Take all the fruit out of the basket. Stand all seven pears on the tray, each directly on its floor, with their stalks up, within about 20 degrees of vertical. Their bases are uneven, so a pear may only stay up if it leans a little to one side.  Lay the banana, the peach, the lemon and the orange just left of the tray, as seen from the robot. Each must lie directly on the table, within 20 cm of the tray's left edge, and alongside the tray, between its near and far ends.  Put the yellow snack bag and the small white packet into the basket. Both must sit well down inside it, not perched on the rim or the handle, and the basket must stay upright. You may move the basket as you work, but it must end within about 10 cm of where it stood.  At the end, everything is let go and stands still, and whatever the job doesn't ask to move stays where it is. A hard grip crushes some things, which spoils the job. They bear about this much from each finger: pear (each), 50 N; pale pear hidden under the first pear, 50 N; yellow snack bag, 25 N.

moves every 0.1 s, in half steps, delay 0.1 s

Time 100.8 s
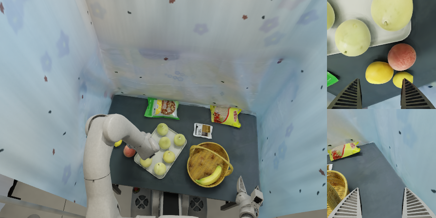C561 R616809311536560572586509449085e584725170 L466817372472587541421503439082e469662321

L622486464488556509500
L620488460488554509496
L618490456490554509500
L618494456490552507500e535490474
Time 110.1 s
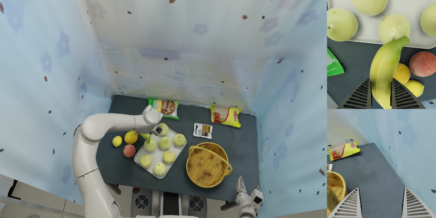C561 R616809311536560572586509449085e584725170 L468816391473594523452507413038e446680330

L450566581516466495500
L455578568514470495500
L474576535508482498500
L487568513502492500500
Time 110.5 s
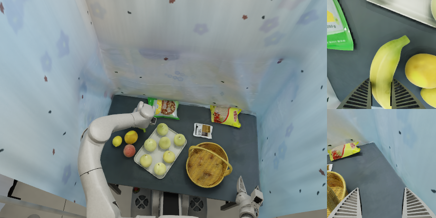C561 R616809311536560572586509449085e584725170 L458828408471592527473520406038e447694334

L500540500
L506516498
L508502502
L506500502
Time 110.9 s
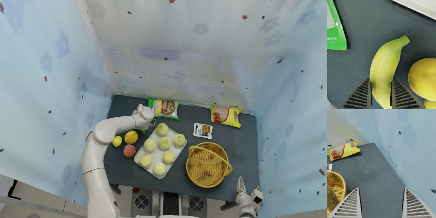C561 R616809311536560572586509449085e584725170 L457835409469591527476520405038e449700335

L508500502
L506500500
hold
hold
